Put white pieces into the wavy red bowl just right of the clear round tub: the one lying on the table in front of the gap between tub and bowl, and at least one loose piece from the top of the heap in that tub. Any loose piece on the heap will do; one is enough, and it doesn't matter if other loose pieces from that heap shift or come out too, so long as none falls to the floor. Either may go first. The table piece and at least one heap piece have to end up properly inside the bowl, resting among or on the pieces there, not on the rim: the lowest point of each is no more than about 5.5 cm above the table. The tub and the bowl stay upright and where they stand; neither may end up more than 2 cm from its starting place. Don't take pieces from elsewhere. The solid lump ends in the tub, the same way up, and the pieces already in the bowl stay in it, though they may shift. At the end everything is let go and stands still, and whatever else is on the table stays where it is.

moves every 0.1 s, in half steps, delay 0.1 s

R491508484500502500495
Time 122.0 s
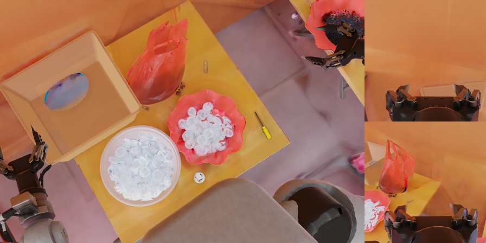C576 R580777373426557537545499590088e627735253 L393777314461525589592499540088e458773165

R481516465498504499495
R472524449497506497492
R467522445499506497495e494494434
R464522440499506497492e491494431
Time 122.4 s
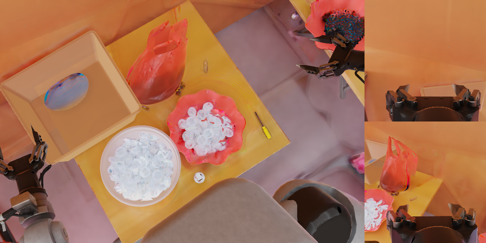C576 R577780366429558540548500588081e625736245 L393777314461525589592499540088e458773165

R465526438497504497494
R462526440496504499492
R464526440496506499494
R464526440497506497492
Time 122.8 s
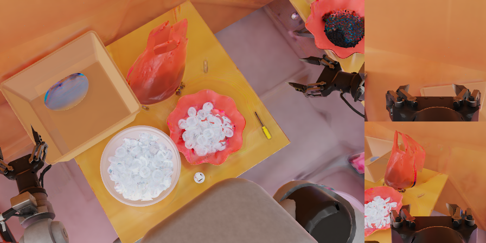C576 R571786354431559542552500585072e622736232 L393777314461525589592499540088e458773165

R462524440499506497494
R462522440499506497492
R464524440496506499494
R464524442496506499492
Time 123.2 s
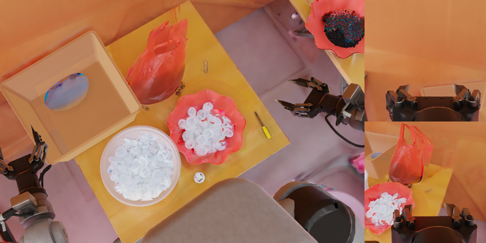C576 R564791343435561545557500582063e616736218 L393777314461525589592499540088e458773165

R464526440498506499494
R464524440498506499492
R464524440499506497494e487458448
R464522442499506497492e496446454
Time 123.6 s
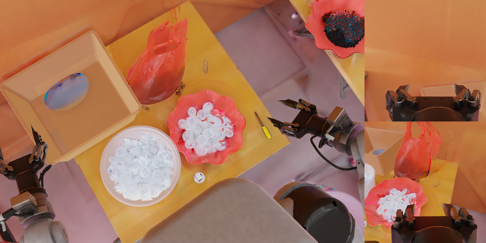C576 R558796332438563547561500579054e609733206 L393777314461525589592499540088e458773165

R464524436496504499495
R464524440496506499492
R464524442496506499494e495448466
R461524443498506499492e508440477
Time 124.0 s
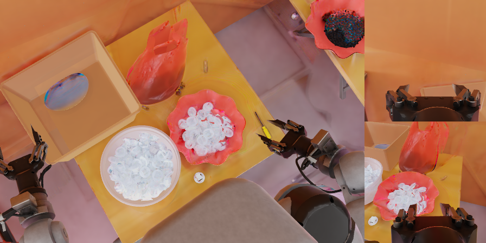C576 R551802320442565550565500576046e606725197 L393777314461525589592499540088e458773165

R462530440496504499494
R462530441496506499492
R461530448496508499494e502464488
R459532449496506499494e517464500
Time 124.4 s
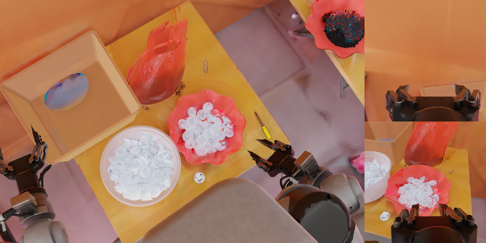C576 R545807310445566551568500573038e604718192 L393777314461525589592499540088e458773165

R456536446496504499500
R456536452498506499500
R459538455498508499500e509494505
R457540459496508499500e523500519
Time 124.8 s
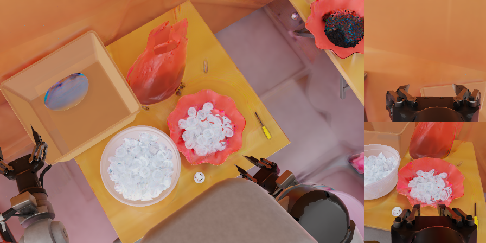C576 R537815300450568553572500569033e604714190 L393777314461525589592499540088e458773165

R455544454494504500500
R455546460496506501500
R457548467498508499500e502532513
R459546472e519532530
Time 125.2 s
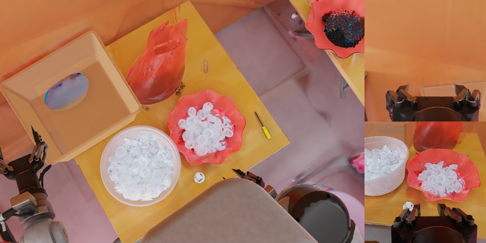C576 R529822293452570554575501566032e604716191 L393777314461525589592499540088e458773165

R462538476
R471532481
R483518489e524518532
R486516493e537518545
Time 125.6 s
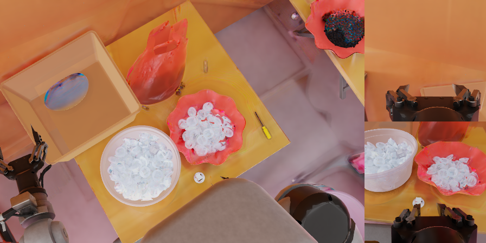C576 R522831288454570555577501564032e606722195 L393777314461525589592499540088e458773165

R484516492
R484516492
R489512496e523518536
R489510496e532518546
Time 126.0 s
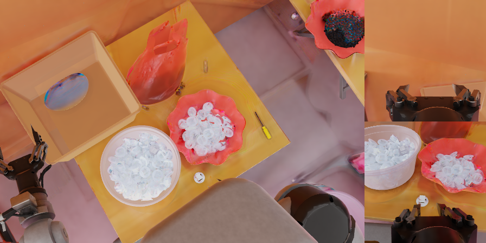C576 R520834287454570555577501564032e610725200 L393777314461525589592499540088e458773165

R487510495
R488510493
R491510497e512514526
R492508497e518514532
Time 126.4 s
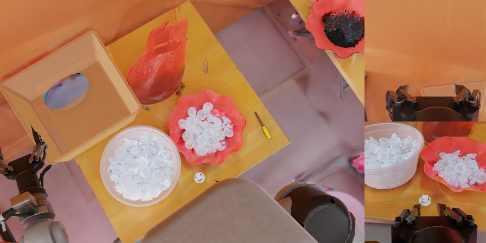C576 R518836286454570554577501564032e613727206 L393777314461525589592499540088e458773165

R494504498
hold
hold
hold
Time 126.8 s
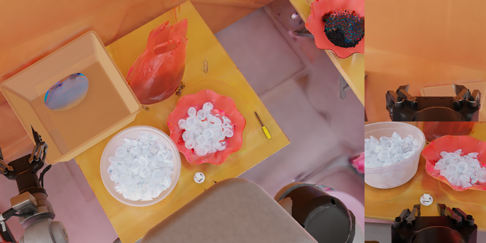C576 R517836286454570554577501564032e615729209 L393777314461525589592499540088e458773165

R491510507
R484518515
R478526520498502499500
R479526518e494540530
R481522517e500534534
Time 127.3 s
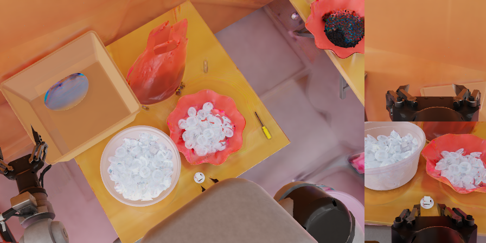C576 R514840289454570555577501564032e613734211 L393777314461525589592499540088e458773165

R490516509
R494514506
R494514506
R491512507e503516522
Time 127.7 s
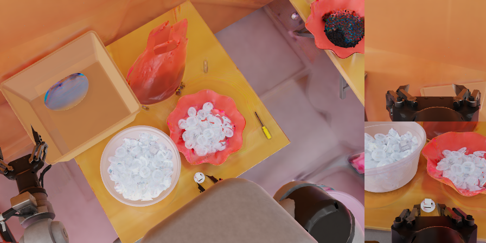C576 R512843292454570555577501564032e612739215 L393777314461525589592499540088e458773165

R492510505e504514525
R494508504
R495510502
R496510505
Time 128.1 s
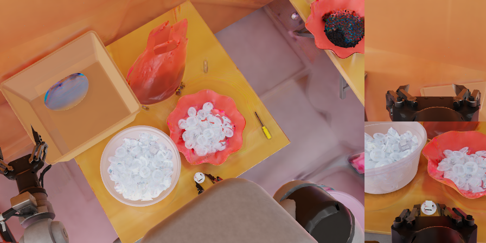C576 R510845293454570554577501564032e612741218 L393777314461525589592499540088e458773165

R496508505
R497506501498500499467
R498504499498500499467e505504510
R498500499500500500478e505502510
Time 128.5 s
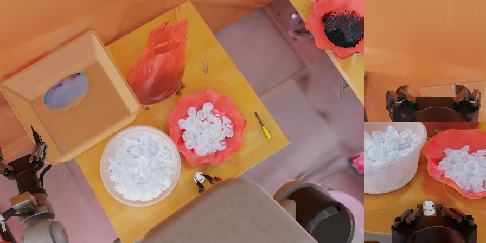C576 R510846294454571554577501564018e612742219 L393777314461525589592499540088e458773165

R500500500500498500487
R501500498500500500487
R500500500500500500487
hold
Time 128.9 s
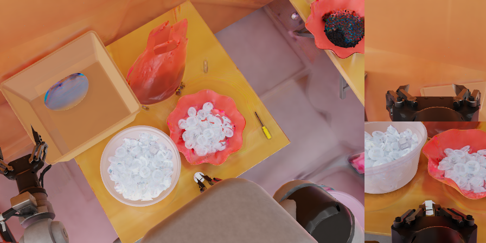C576 R510846294454571554577501564014e613742220 L393777314461525589592499540088e458773165

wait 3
R511474487
R520448475
R530426477500504500490
R535414485500508500490
R536422513500508500490
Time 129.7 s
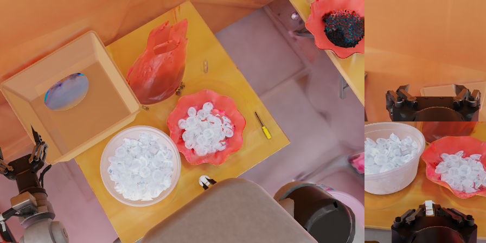C576 R514836290455571555578501563014e617734218 L393777314461525589592499540088e458773165

R534438536500508500490
R529460561503510499490
R523478566503510499490
R518488573502510501490
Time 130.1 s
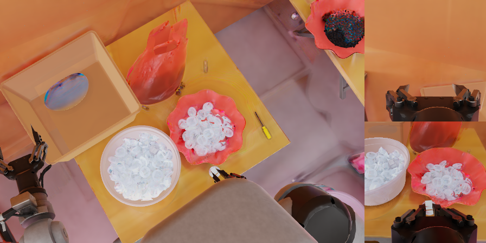C576 R521826297459571557582501557014e621727217 L393777314461525589592499540088e458773165

R514492573502510501490e485528501
R513496575502510501490e480536501
R511500574502510501490
R511508574503510499490
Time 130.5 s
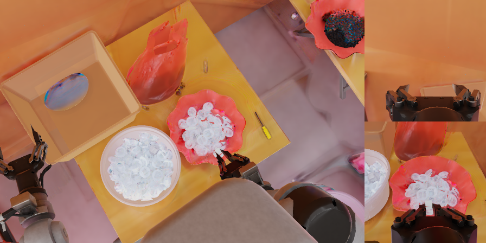C576 R524825311463571560586501552014e618732218 L393777314461525589592499540088e458773165

R508512573502510501490
R505508544
R502512537
R497520537498504499490
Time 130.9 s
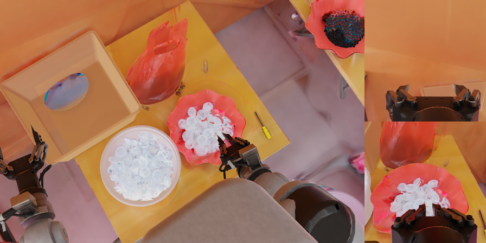C576 R525827323466570562588501547014e615740221 L393777314461525589592499540088e458773165

R499518544
R499510525
R500512519
R496514518
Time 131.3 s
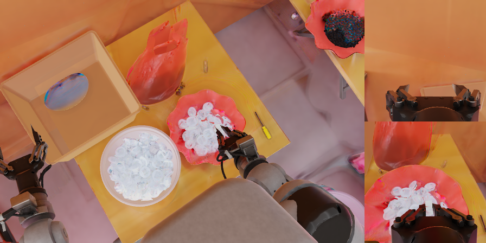C576 R525830329467571563589501546014e613745225 L393777314461525589592499540088e458773165

R496514518
R497512514
R497510509e503508520
R497510509e504506523
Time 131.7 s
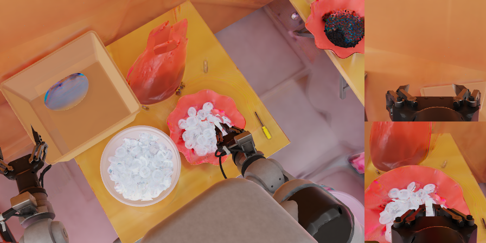C576 R524832332467571563589501546014e611748227 L393777314461525589592499540088e458773165

R496508511
R498508512
R499506508
R499504504501502498514
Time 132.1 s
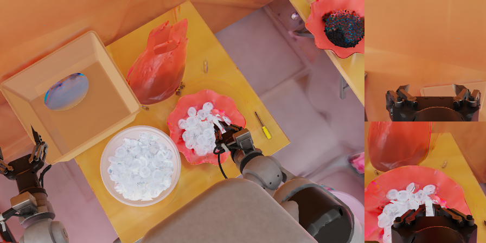C576 R523834334467571563589501546014e612749230 L393777314461525589592499540088e458773165

R499502502500502500514
R498500499500500500512e504498508
Re505498508
hold
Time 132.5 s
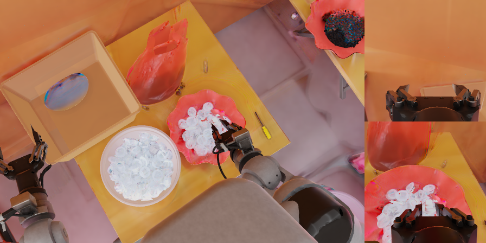C576 R523834334468571563589501545026e612749231 L393777314461525589592499540088e458773165

hold
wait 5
R498472499498498499500
R494444498495496496500
R480424491487492489500
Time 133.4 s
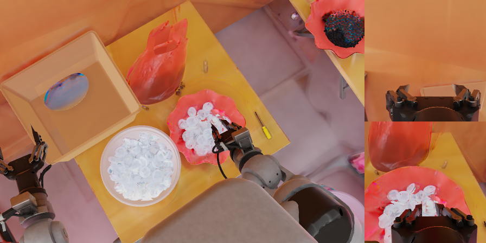C576 R523831334468572561589500546027e613749233 L393777314461525589592499540088e458773165

R462420482482486485500
R443430486482484485500e551482695
R439452480483482483500e540468748
R438474471480480480500e495476736
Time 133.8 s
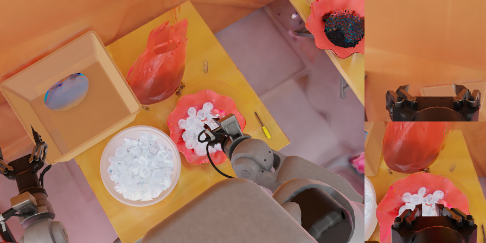C576 R516819329472583548585498553027e617748254 L393777314461525589592499540088e458773165

R435480474479480482500
R434486478481482482500
R435492479483484483500
R435496479481484482505
